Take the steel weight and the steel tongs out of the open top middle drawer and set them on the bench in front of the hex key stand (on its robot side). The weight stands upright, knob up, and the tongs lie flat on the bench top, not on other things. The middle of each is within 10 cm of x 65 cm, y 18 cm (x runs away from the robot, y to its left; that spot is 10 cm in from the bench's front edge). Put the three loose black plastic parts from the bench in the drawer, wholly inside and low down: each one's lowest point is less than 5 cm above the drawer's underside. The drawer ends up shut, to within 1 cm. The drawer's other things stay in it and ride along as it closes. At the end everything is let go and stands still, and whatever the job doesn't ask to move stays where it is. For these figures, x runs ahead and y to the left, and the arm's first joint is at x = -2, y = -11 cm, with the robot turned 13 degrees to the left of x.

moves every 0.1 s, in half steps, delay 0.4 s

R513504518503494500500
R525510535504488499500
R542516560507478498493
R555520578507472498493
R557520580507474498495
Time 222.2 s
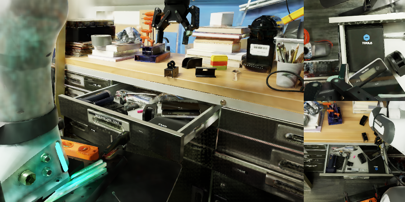C521 R515525429488598482424503564088e446415361

R562522585508474500495
R564522589510472501495
R563520591510472501500
R564522592510470501495
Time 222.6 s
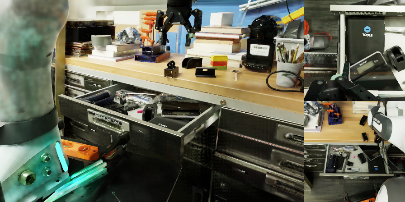C521 R520527435491598483418502557081e449416365

R565522596511470500495
R564522595511470500500
R564522595511470500495
R565522596511470500495
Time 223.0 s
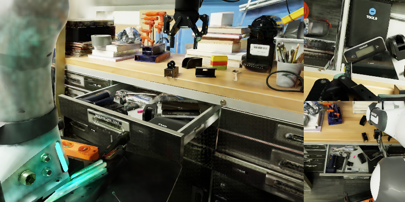C521 R527530445494599486411501546076e455418374

R564520595511470500500
R565522596511470500495
R567522595511470500495
R564520589511472500500
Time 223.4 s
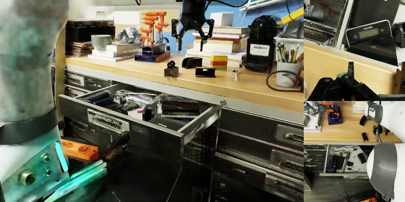C521 R535533457497599489405501532068e461422383

R554516568510480501500
R548514560510484501495
R542510554509484503495
R539506552509486503500
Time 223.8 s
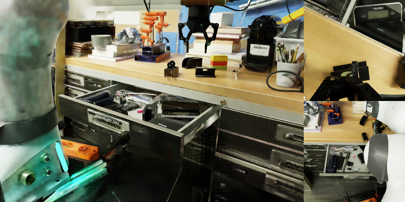C521 R543536468500600493402501518061e466427391

R535506547509486503500
R530504540509488503500
R525504535507490501500
R523502531506492503500
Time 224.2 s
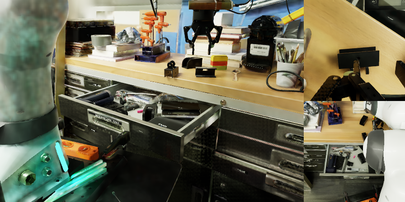C521 R548539475500600495400501509056e470432396

R520502531506492503500
R519502529506492503500
R517502525507494504500
R515500520506496503500
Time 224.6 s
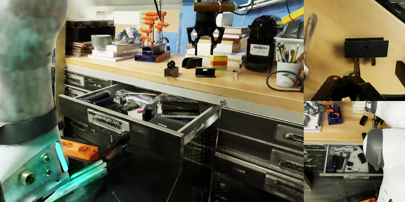C521 R551540480501600497400501504056e473435399

R512498517504496504500
R509498514504498504500
R506496511504498504500
R506496508504498504500
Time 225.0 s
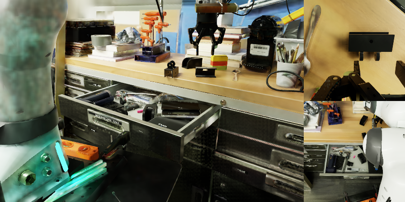C521 R553541482502600498400502501056e474437400

R504496507504498504500
R504498507
R503498503
R500500503
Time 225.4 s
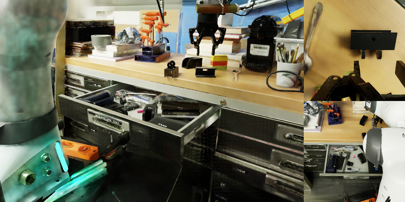C521 R554541483502600498400502501056e475437401

hold
hold
hold
hold
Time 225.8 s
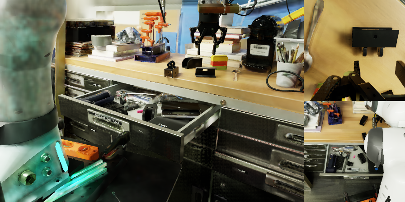C521 R555540484500600500400500500056e476438401

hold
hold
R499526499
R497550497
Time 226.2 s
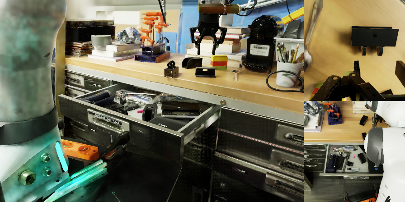C521 R555540484500600500400500500056e476438401

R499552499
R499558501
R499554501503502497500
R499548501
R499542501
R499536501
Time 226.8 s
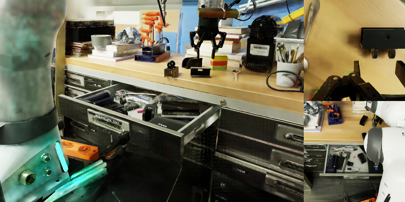C521 R554545484499600499400499500056e477440402

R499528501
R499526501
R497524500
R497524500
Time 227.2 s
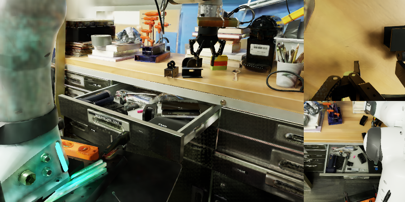C521 R554552484498600498400498500056e478442404

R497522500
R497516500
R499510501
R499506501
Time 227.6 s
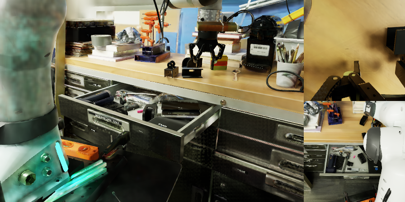C521 R554556484498600498400498500056e479443405

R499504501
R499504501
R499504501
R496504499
